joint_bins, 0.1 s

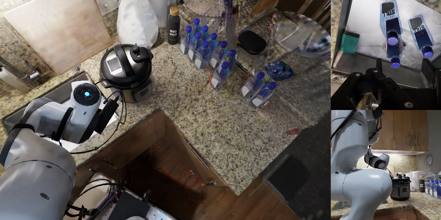R joints 40 -5 7 -141 43 150 -78, 346 424 312, 0 47 -89, -100 0 0, 60. Camera 235 -37 1068, 35 18 -92, 45 -89 0

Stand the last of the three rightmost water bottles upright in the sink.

done
